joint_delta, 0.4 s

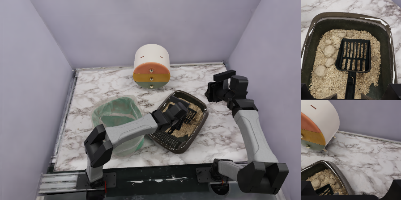R joints -6 69 63 -28 -19 -12, 353 -298 220, 81 24 -53, 28 -96 0, 44. L joints -63 110 91 -31 -15 -23, 247 -112 120, 52 -43 -74, -58 -81 6, 44. Camera -115 25 925, 54 -1 -84, -5 -100 -1

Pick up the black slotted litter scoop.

R504490493499501503499 L498518466553505503501
